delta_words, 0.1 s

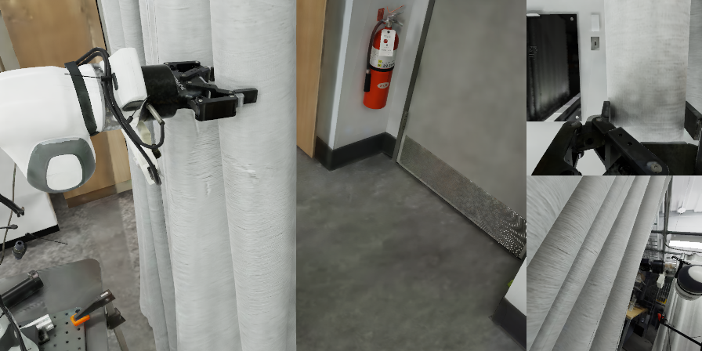R -33 344 638, 86 17 48, -48 0 88, 75. Camera 962, 0 64 77, 100 0 0

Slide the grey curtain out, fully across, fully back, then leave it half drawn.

R right 39 down 2 near 67 tipaway 0 close 40
